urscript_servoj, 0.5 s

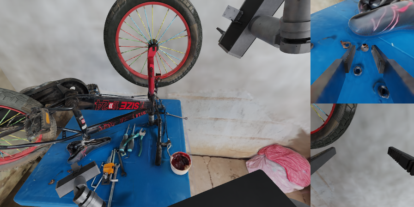R joints 75 71 -47 -114 57 71 41, 583 -423 681, 94 -33 0, -12 -32 94, 92. L joints -89 -110 126 -75 64 63 -71, 623 224 25, 74 26 -62, 33 -95 0, 29. Torso joints 655. Base. Head -19 38. Camera 135 -19 748, 74 -26 -62, -32 -95 0
servoj([1.3068, 1.2318, -0.8247, -1.9819, 0.9863, 1.2353, 0.7180]) # right
rq_move(0) # right
servoj([-1.5607, -1.9134, 2.1957, -1.3075, 1.1250, 1.0934, -1.2429]) # left
rq_move(175) # left
set_torso([0.655])
set_base([0.000, 0.000, 0.0000])
set_head([-0.3280, 0.6683])

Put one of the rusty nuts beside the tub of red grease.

rq_move(1) # right
servoj([-1.6025, -1.9122, 2.1723, -1.2346, 1.1256, 1.0608, -1.2817]) # left
rq_move(177) # left
set_base([0.000, 0.000, 0.0001])
